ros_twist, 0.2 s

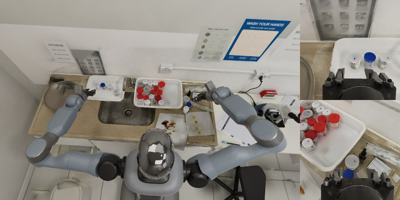R 537 -283 162, 41 29 -87, 59 -81 0, 59. L 589 503 98, 74 -2 -68, -3 -100 0, 49. Camera -110 22 1268, 48 2 -88, 6 -100 1

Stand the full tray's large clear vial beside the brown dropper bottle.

right_twist: {linear: {x: -0.020, y: -0.011, z: 0.029}, angular: {x: 0.01, y: 0.01, z: -0.01}}
right_gripper: {position: 0.060}
left_twist: {linear: {x: -0.073, y: 0.004, z: 0.115}, angular: {x: -0.01, y: -0.01, z: 0.01}}
left_gripper: {position: 0.050}
